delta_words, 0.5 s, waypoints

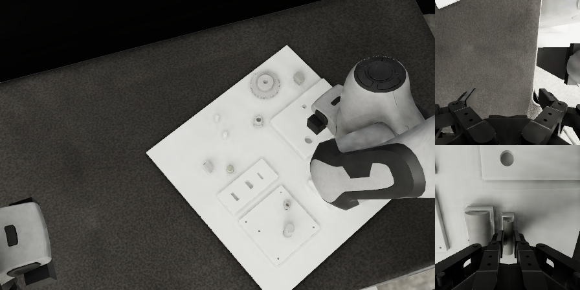R 248 986 326, 8 99 -10, 76 0 65, 14. L -253 723 87, 3 100 -2, 33 -3 -94, 85. Camera 1033, 0 93 36, 100 0 0

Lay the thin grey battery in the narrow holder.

R up 3 near 1 tipaway 1 close 13
